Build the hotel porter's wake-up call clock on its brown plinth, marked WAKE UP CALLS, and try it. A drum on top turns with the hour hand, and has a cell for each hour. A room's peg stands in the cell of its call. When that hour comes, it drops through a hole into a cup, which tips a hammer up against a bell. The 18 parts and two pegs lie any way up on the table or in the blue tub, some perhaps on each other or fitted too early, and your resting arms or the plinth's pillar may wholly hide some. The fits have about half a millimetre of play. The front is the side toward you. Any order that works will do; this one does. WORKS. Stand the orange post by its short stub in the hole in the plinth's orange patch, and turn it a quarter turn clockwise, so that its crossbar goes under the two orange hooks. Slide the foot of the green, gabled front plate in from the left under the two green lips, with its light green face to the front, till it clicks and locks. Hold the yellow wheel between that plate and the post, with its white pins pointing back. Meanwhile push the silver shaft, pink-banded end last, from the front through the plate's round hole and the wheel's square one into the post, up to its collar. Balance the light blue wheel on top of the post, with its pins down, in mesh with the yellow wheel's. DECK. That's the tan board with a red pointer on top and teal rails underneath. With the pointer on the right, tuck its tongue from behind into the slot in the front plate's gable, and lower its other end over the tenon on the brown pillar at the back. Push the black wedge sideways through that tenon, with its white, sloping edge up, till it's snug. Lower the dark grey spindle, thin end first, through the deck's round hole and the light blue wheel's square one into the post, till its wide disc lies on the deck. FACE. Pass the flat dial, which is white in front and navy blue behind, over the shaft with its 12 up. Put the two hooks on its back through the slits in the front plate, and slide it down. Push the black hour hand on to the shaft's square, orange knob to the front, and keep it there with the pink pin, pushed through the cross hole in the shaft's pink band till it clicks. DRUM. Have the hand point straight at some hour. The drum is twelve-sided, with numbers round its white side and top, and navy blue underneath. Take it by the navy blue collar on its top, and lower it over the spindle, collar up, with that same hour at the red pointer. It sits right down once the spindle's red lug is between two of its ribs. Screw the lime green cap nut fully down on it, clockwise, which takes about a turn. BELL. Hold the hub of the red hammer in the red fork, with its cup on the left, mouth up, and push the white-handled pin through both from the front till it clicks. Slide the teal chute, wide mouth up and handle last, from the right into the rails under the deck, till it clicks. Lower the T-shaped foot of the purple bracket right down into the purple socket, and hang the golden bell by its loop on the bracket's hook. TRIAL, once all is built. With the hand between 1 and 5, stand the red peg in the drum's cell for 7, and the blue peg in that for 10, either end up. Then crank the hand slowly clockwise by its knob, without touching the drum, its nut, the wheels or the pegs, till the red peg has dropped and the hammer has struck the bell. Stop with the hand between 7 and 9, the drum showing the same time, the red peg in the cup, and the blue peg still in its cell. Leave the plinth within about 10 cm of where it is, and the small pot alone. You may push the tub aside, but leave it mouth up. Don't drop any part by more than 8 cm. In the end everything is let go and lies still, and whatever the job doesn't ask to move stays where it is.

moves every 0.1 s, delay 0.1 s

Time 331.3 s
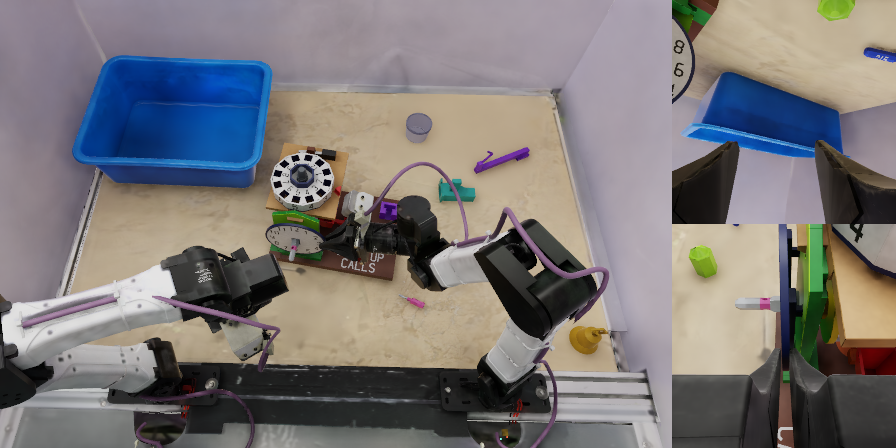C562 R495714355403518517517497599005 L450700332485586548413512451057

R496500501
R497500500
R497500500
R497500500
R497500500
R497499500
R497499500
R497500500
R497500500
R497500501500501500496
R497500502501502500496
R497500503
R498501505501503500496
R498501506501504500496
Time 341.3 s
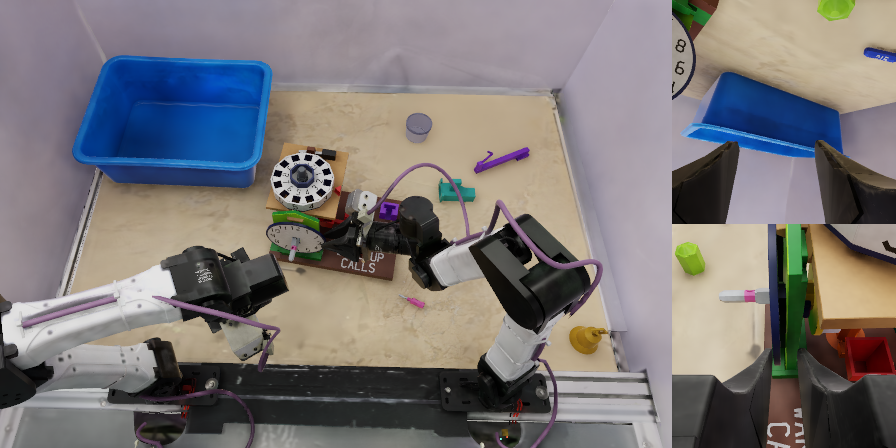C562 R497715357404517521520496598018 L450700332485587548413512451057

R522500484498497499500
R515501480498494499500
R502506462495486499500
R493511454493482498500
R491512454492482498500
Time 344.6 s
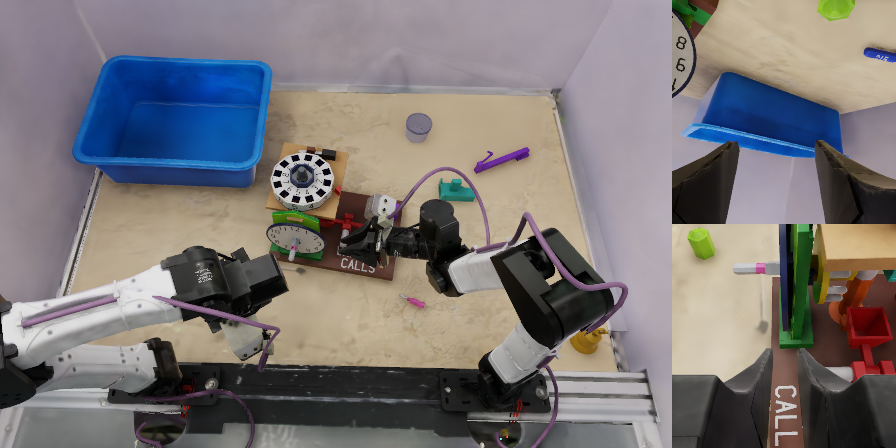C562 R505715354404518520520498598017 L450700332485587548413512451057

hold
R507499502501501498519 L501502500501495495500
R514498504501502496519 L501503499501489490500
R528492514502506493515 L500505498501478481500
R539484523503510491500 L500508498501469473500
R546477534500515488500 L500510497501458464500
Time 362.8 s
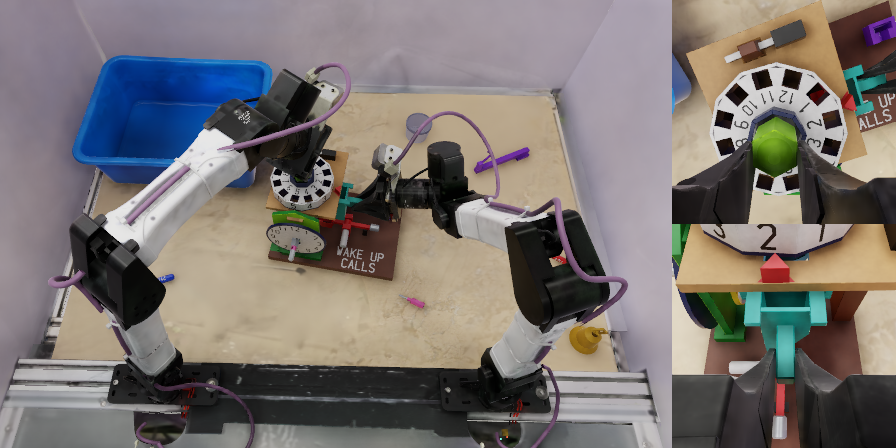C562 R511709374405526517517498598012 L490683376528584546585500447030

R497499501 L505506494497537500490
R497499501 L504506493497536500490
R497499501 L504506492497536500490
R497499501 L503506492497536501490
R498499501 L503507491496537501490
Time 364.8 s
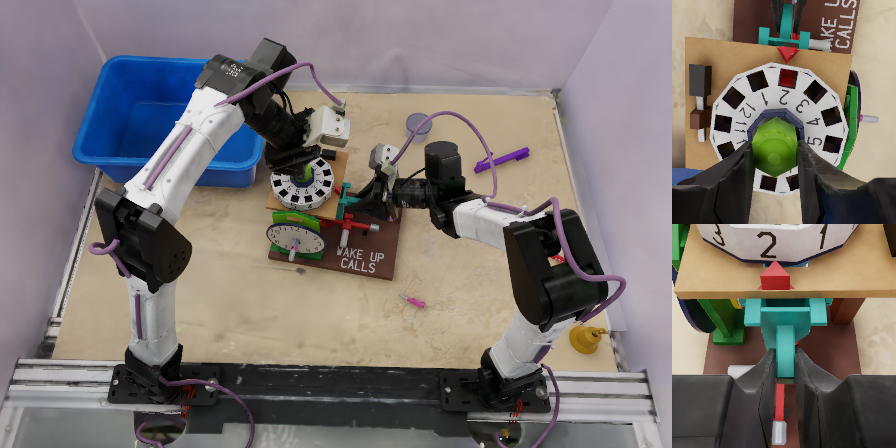C562 R510709374405527518517497598012 L488684373552585496490502401030

L500505498496501500490
L500505498496501500490
L500505498497500500490
L500505498
L500505498
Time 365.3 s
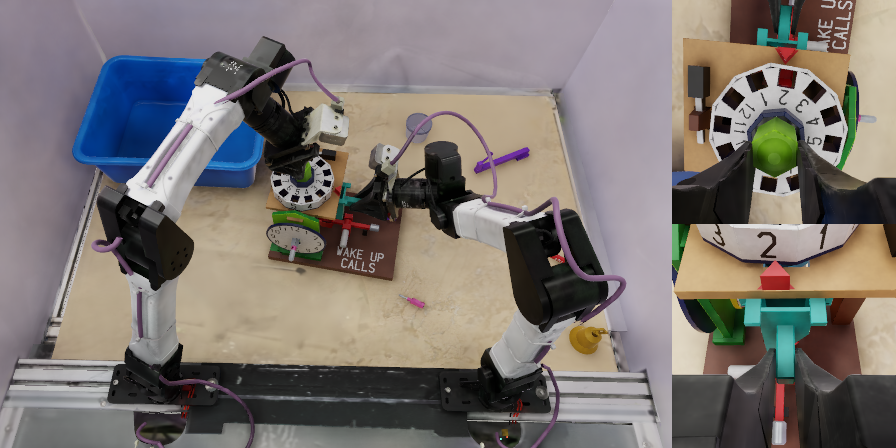C562 R510709374405527518517497598012 L488683373553585494489500401030

L500505498
L500504498
R498499501 L500503499499500501527
R496499501 L500501500500500500527
R494499502 L500500500500500500524
R493499502 L500490499503500499500
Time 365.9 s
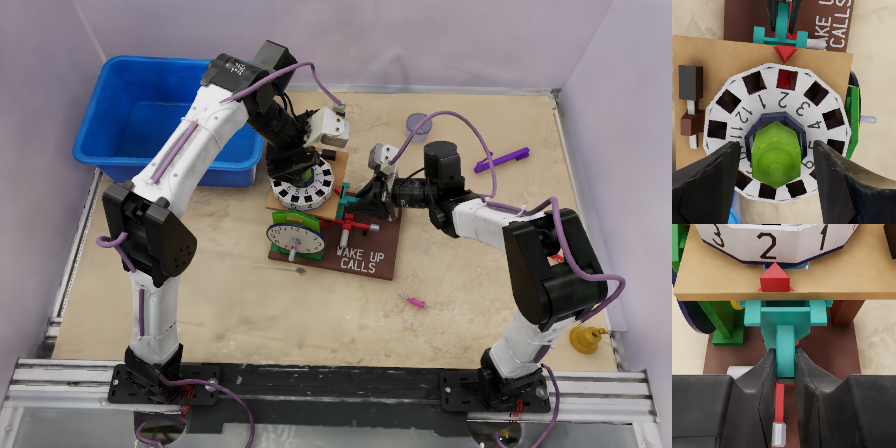C562 R509709374405527517517497598012 L488687374551585491489496401055

R492499502 L501481502506494497500
R492499502 L502479505506488497500
R492499502 L502478507506477497500
R492499502 L501476509506467497500
R493499502 L498476509506459498500
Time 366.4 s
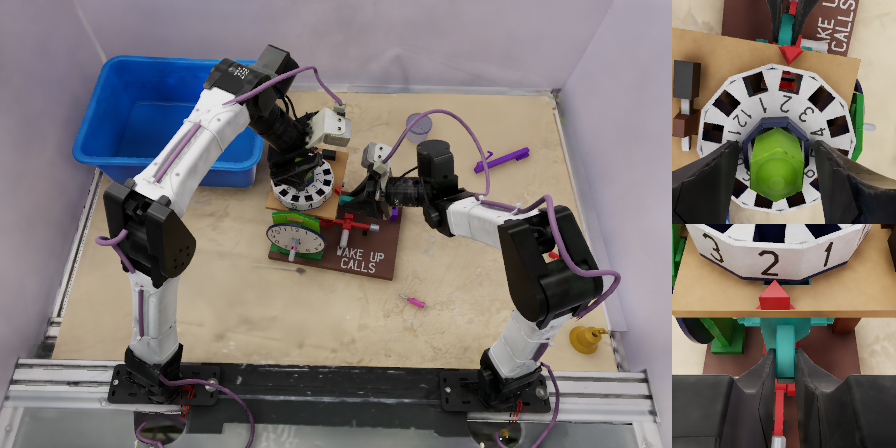C562 R506709375405527517517497599012 L488689374552585492495494400056

R493499502 L497476509506453498500
R493499502 L496476507505450498500
R492499502 L495476506505448498500
R493499502 L493476505504447497500
R492499502 L492476504504447497500
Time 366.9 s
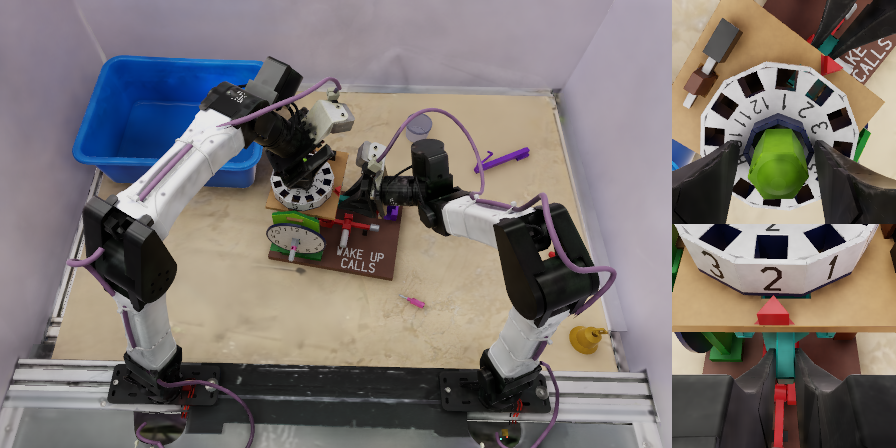C562 R504709375405527517517497599012 L489689375545587518545496411056

R492499502 L492476503505447496500
R492499502 L492476503506447496500
R492498501 L492476501507448496500
R493498501 L492477500507448496500
R492498502 L491477499507448496500
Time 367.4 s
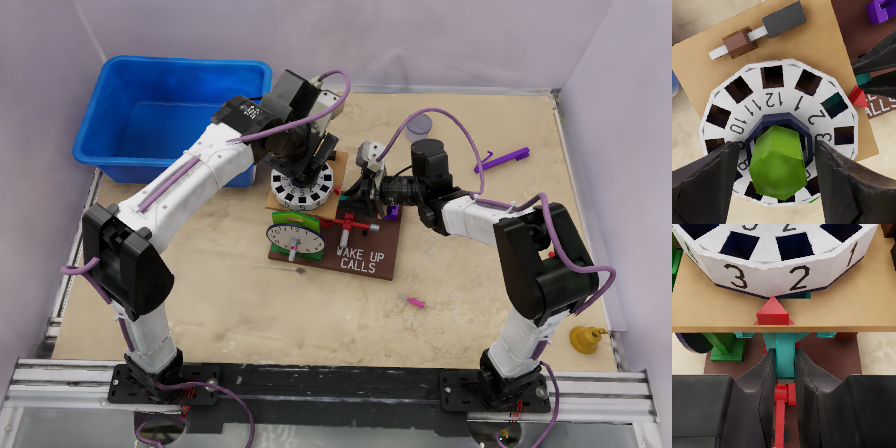C562 R504709375405527517517498599012 L489689376528589536582497443056

R492498502 L490477499507448497500
R493498501 L491478500508449498500
R493498501 L492478502508449498500
R493498502 L492478502509453498500
R492498501 L492478502509456498500
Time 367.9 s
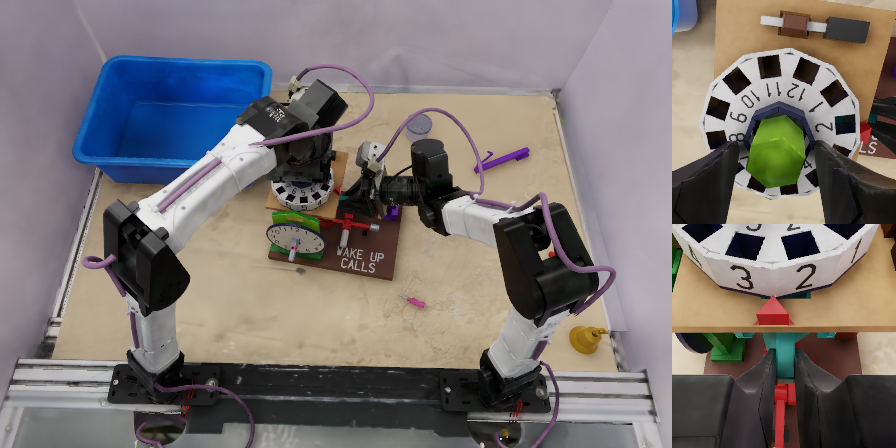C562 R504709375405527517517498599012 L489689376503589545600501493056

R492498501 L492478502509463498500
R493498502 L493478502509469499500
R493498501 L494478503509477499500
R493498502 L496477504510483499500
R492498501 L496477503510489499500
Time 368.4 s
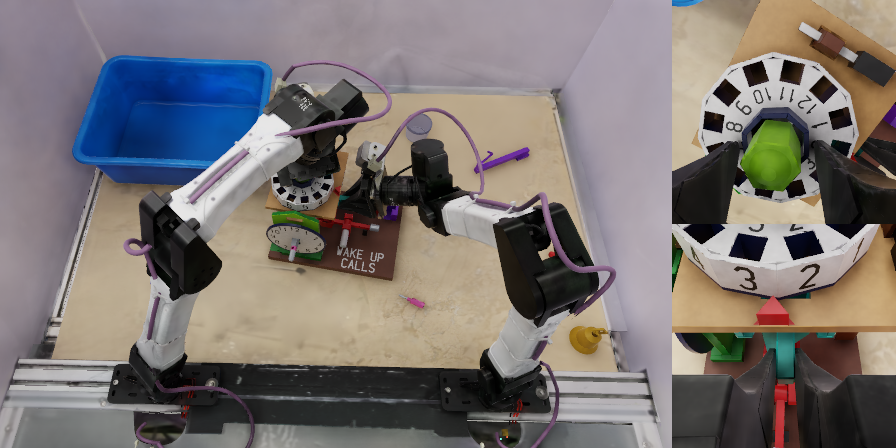C562 R504709375405527517517498599012 L489689378483589543594502533056

R493498502 L496477503510492499500
R493498501 L496477503509495498500
R493498501 L496478504509496499500
R492498501 L496477504509497499500
R493498501 L496477504509497499500
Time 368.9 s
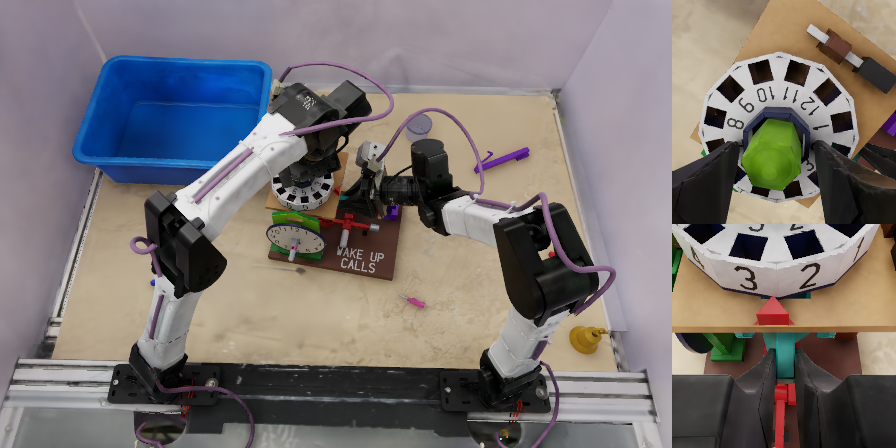C562 R504709375405527517517498599012 L489689378481588543593502538056

R493498502 L498479504508497498500
R492498501 L499481503507498498500
R492498501 L500486501505499498500
R493498501 L500490499503500498500
R493498501 L500492499
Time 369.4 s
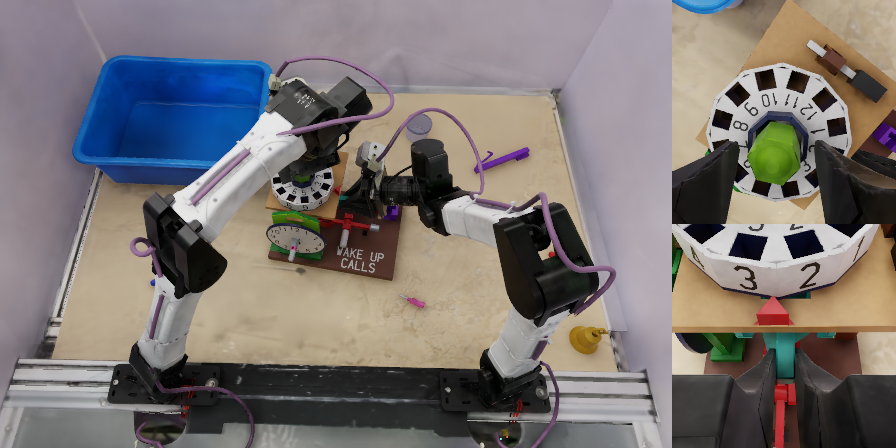C562 R504709375405527517517498599012 L489686379479586547591500540056

R493498502 L499493499
R492498501 L499495499
R492498501
R493498502
R493498502 L501505501
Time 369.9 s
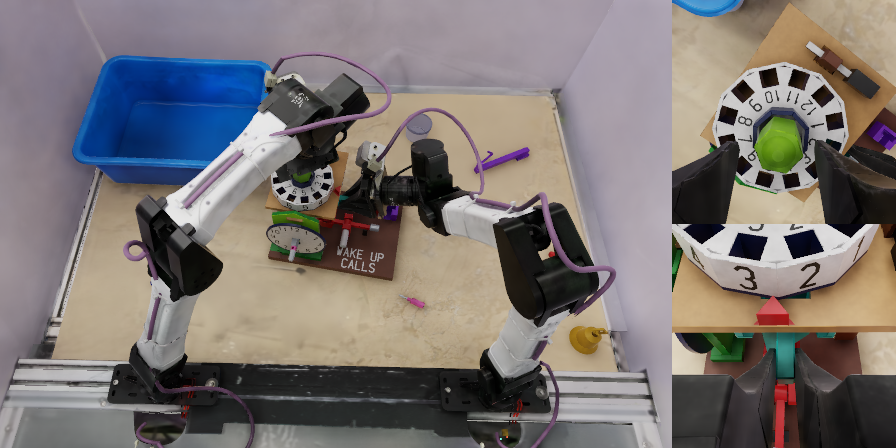C562 R504709375405527517517498599012 L488682379481585549591497540056

R493498501 L502506501
R493498501 L501506501
R492498501 L501506500
R493498502 L501506500
R493498502 L501504500
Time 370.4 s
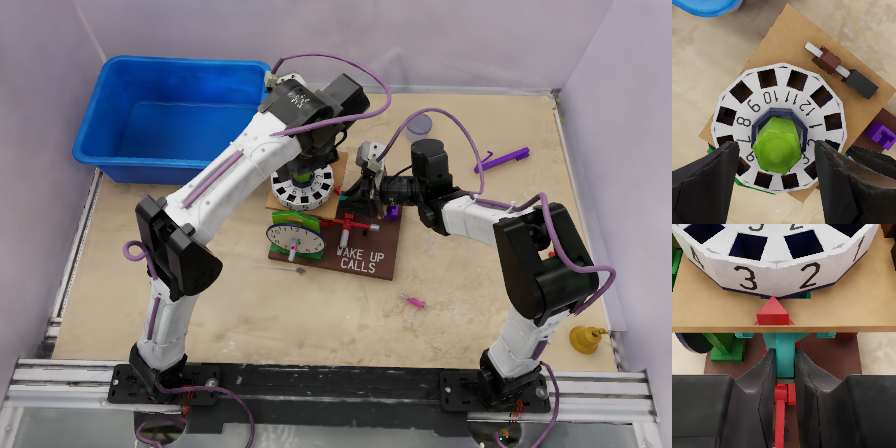C562 R504709375405527517517498599012 L488683379481585550591497540056

R492498501 L501503500
R493498501 L501503500
R496499501501500500529 L501503500499500500461
R499500500500500500529 L501503500499500500461
R499500499500500500527 L501503500499500500471
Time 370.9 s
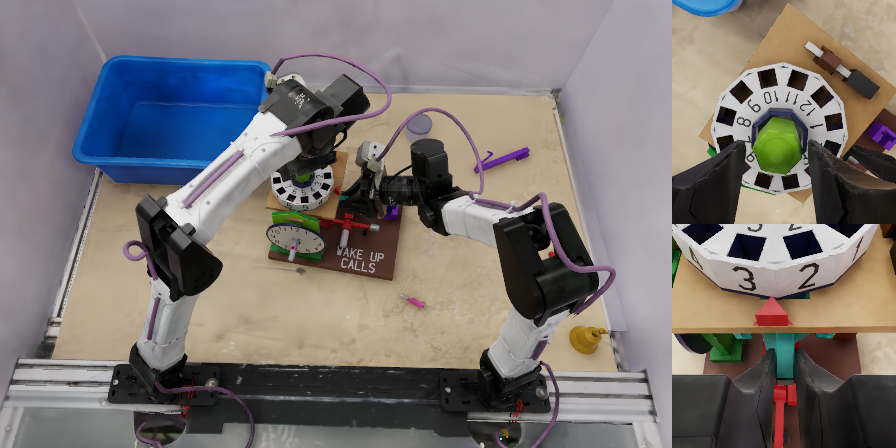C562 R504709375405527517517498598013 L488683379481585549591497540046

R503506495 L500503499499500501485
R509509492496499498500 L500503499499500501485
R514509491496499498500 L500502499499500501485
R520509490496499498500 L500502500
R524509488495498498500 L500502500
R527509486495498497500 L501502502500504500490
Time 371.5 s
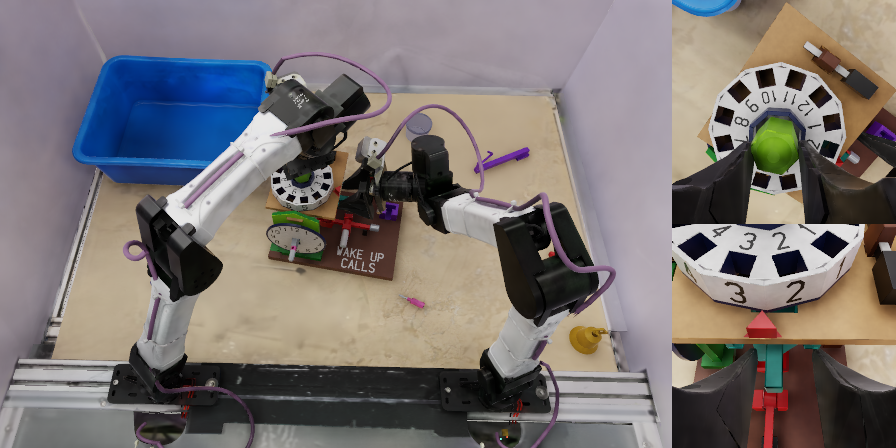C562 R503706377405525519518494598040 L489683379481585550591497540033

R528509483494498497500 L503501504500508500490
R528510483494500496500 L506501505500516500490
R530511485493502496500 L509501505501523500490
R532512489492505494500 L509502504501528499490
R534511494493507493500 L509502504500532498490
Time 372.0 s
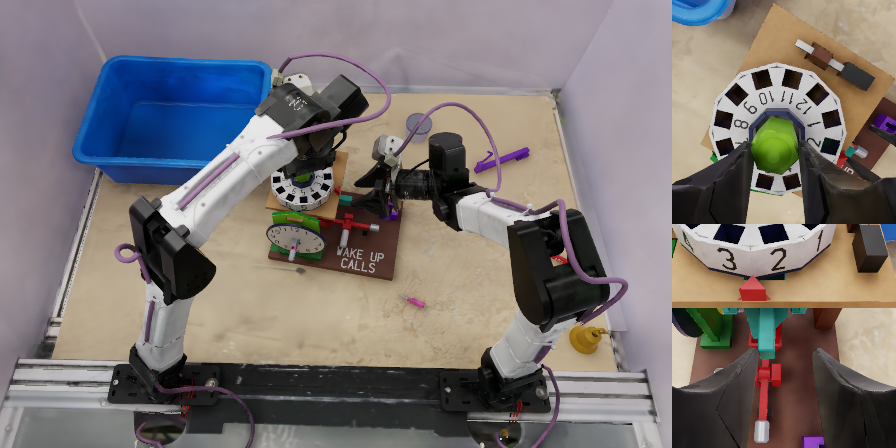C562 R512705378406526520519494598040 L489683379486584552596499528033

R537511500493509490500 L509502504500534498490
R537510503493510489500 L509502503499535499490
R539508510494512485500 L509503501499536499490
R542506514495514482500 L508503501500536499490
R545505517496514478500 L507503500500536499490
